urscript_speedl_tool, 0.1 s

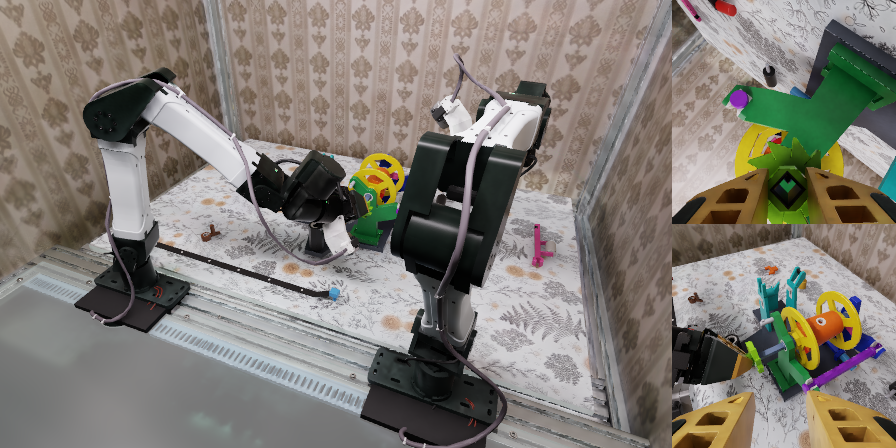R 163 324 658, -57 45 69, 76 -1 64, 27. L 45 464 703, 65 47 60, -72 64 28, 20. Camera 598, 0 58 82, 100 0 0

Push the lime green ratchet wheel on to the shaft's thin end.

speedl(in_tool([0.000, 0.000, 0.000, 0.00, 0.00, 0.00]), a=5) # right
rq_move(177) # right
speedl(in_tool([-0.002, -0.003, -0.002, 0.00, 0.00, 0.00]), a=5) # left
rq_move(255) # left
